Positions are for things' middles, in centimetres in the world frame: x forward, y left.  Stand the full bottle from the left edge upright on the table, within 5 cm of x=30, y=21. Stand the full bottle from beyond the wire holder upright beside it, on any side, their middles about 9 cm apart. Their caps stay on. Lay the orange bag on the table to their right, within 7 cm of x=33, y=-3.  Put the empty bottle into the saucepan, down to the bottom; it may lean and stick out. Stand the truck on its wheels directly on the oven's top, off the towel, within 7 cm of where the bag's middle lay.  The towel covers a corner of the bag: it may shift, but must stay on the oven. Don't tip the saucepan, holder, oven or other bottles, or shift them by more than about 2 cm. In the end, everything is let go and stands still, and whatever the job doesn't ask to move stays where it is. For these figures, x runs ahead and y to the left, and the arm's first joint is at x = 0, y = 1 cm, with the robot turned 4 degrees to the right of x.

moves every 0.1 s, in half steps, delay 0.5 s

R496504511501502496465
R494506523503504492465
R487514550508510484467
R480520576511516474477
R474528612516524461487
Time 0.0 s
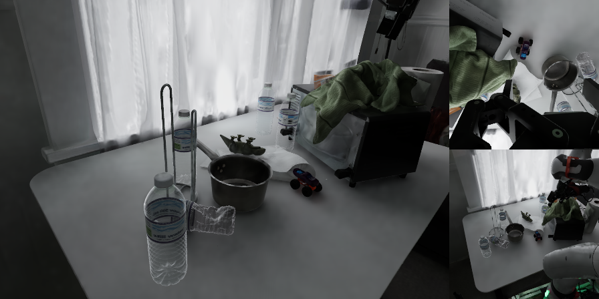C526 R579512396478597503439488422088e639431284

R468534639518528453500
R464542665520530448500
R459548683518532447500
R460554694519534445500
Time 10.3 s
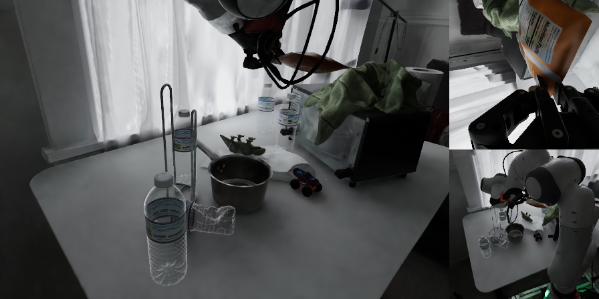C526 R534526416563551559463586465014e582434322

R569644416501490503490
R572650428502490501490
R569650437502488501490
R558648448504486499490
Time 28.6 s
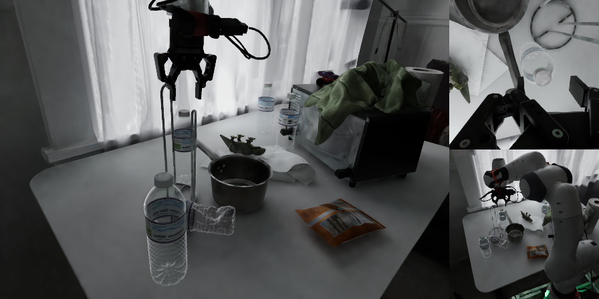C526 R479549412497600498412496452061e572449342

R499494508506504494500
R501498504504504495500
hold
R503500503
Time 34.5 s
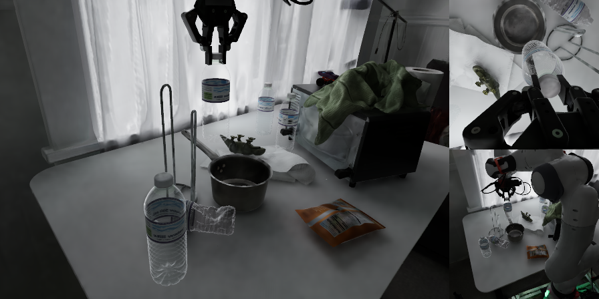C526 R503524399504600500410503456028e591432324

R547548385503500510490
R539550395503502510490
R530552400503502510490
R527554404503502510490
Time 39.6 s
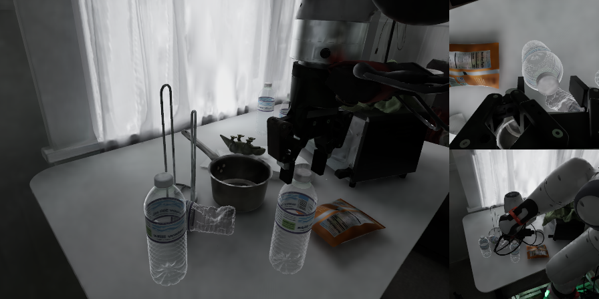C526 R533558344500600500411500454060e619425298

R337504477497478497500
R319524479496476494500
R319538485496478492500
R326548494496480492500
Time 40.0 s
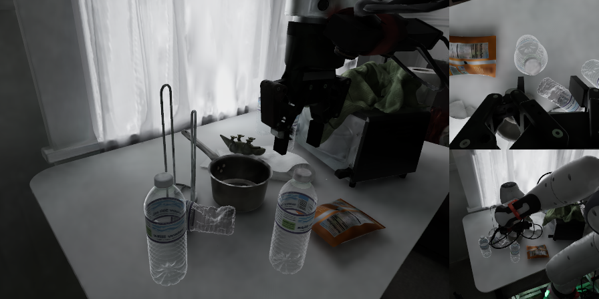C526 R528545343499600501413500451060e623426295

R351550501499484491500
R375548505501488492500
R411542507502494494500
R436536507502498494500
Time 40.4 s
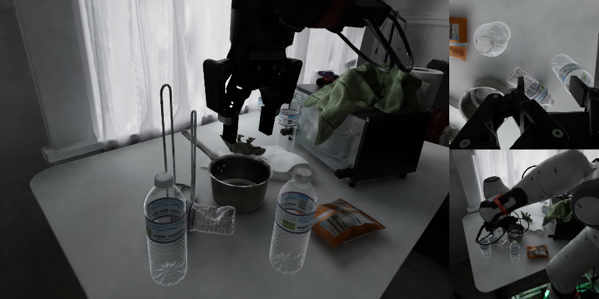C526 R504541337496600501421498439060e610426302

R461528508
R478524509504502495500
R487522508504504495500
R491522507506504496500
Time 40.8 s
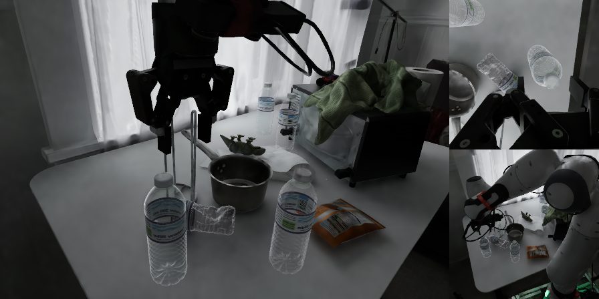C526 R486544336498600499427498432060e594428310

R491524507506504496500
R491524507506504496500
R492522506
R492516506
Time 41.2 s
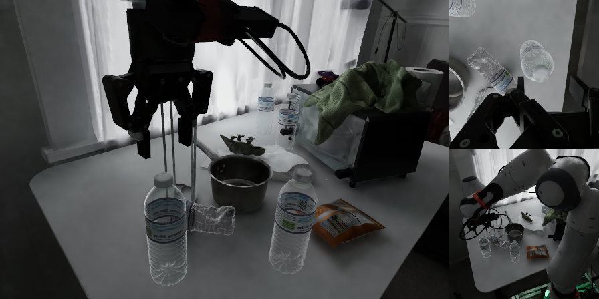C526 R482545336498600498427497431060e589429313

R494508504
R496502505
R499498502
R502496501
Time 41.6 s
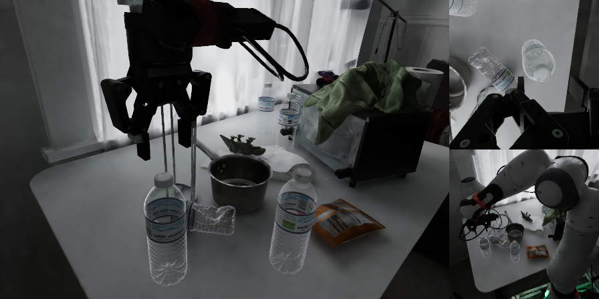C526 R482547336500600500427500432060e588430314

hold
hold
hold
hold
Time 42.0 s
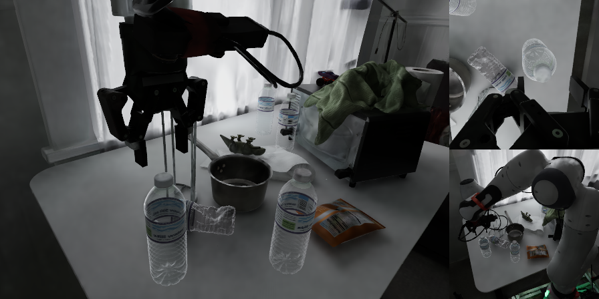C526 R481548337501600500426501433060e586431315

hold
hold
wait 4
R504502499
R503502499
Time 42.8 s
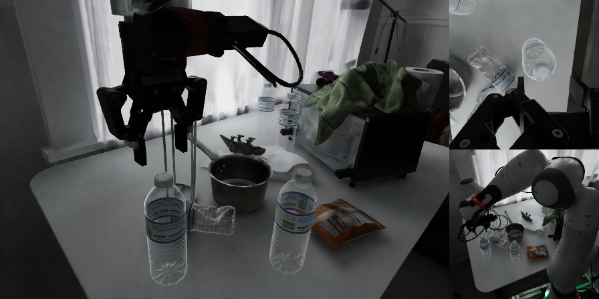C526 R481548337500600501426501433060e586431314

hold
hold
hold
hold
R498518499
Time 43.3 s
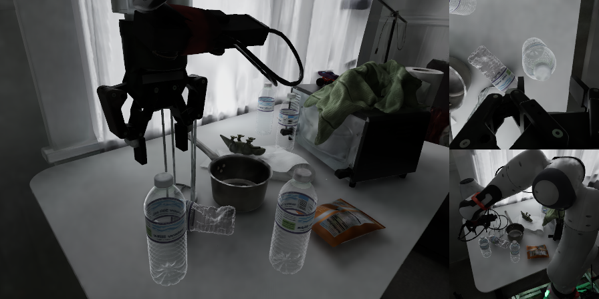C526 R481548337500600501426501433060e587431314

R498536499
R498556499
R496572501
R493570502
R491564501
R489544500
R489526502
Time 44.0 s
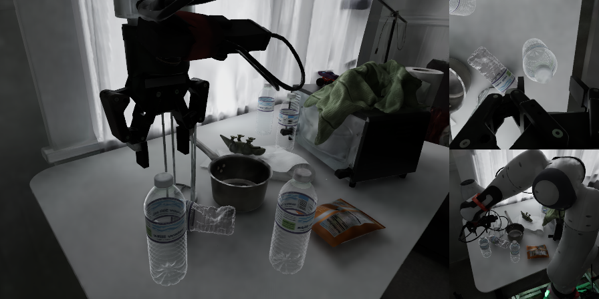C526 R482550336500600501426500433060e586431315

R489514502
R490508503
R490508503
R491508501
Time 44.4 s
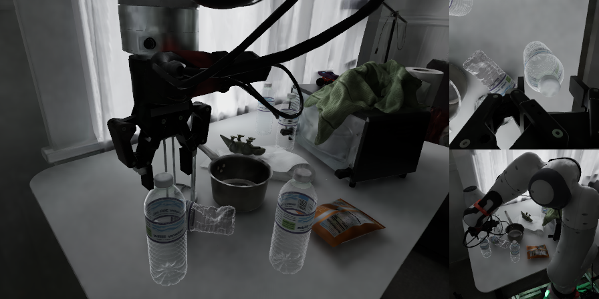C526 R482558336500600501426500432060e583432316

R491508501
R491506501
R491504501
R491500501
R493498502
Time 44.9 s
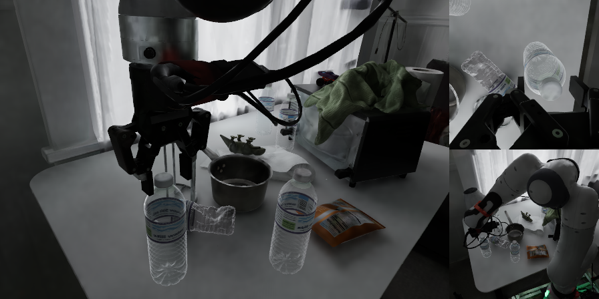C526 R482560336500600501426500432060e582433317

hold
hold
hold
R504500499
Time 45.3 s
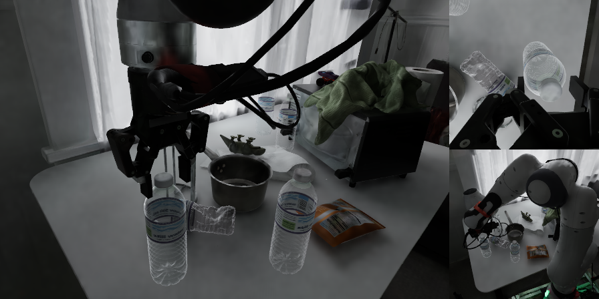C526 R481561336500600501426501433060e581433317

R504500499
R504500499
R504500499
R504500499
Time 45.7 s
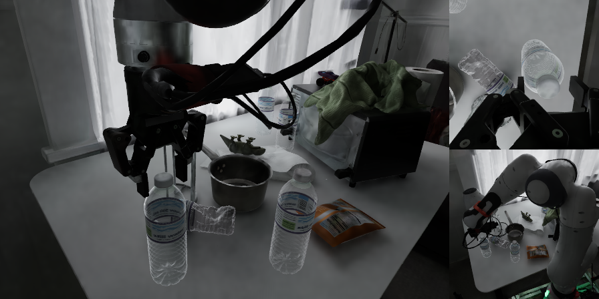C526 R480561337500600501426500433060e581434317

R504500499
R504500499
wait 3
R502498501500500500460
R500498500500500500460
R500498500499500502460
R500498500499500502460
R500498500499500502462
R500498500499500502472
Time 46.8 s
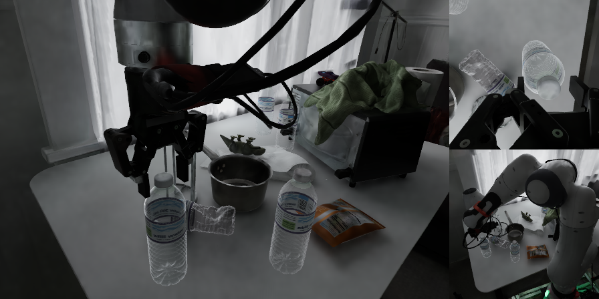C526 R481561337500600501426501433059e581434317

R500498500499500502473
R500498500499500502473
hold
hold
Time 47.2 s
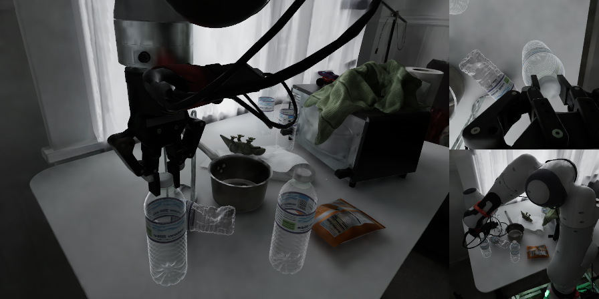C526 R481561337500600501426501433028e581434317

hold
hold
hold
hold
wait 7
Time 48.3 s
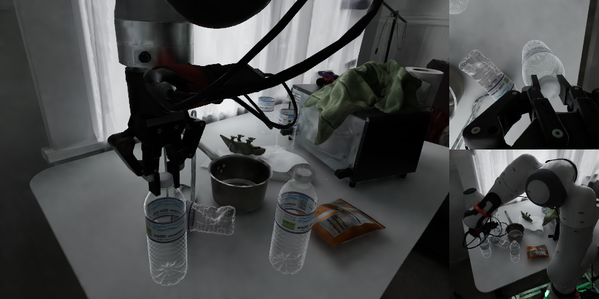C526 R481561337500600501426500433028e581434317

R503482497
R508464494
R529454483
R552448472
R592454449
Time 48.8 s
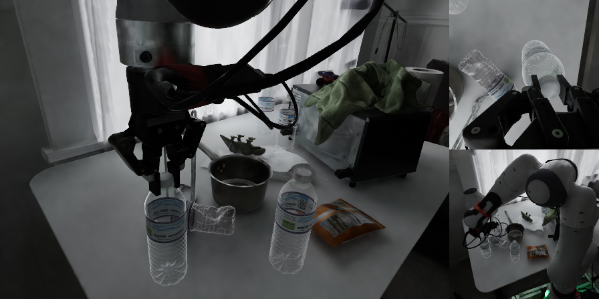C526 R481561337499600500426500433028e581433317

R622462435
R650468423
R666468418
R662466431
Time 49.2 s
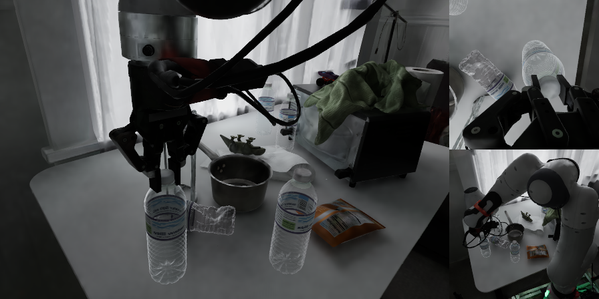C526 R482559336498600500426499433028e584432316

R651464449
R626466480505500504490
R604466507
R571484516
